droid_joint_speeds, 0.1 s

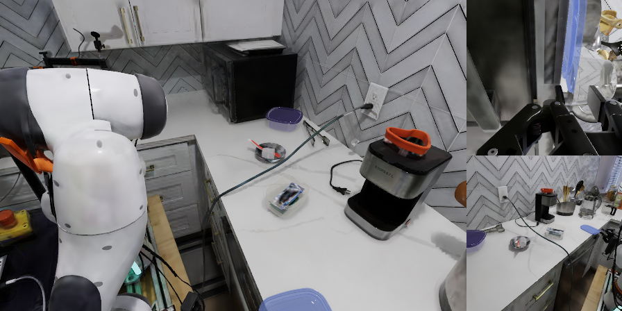R joints -58 22 -30 -152 125 83 -77, 223 -471 10, 88 -48 2, -2 1 100, 32. Camera 116 -560 583, 36 74 -58, 89 -45 -2

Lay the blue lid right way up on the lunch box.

[0.01, 0.00, 0.00, -0.01, 0.03, -0.02, -0.05, 0.64]
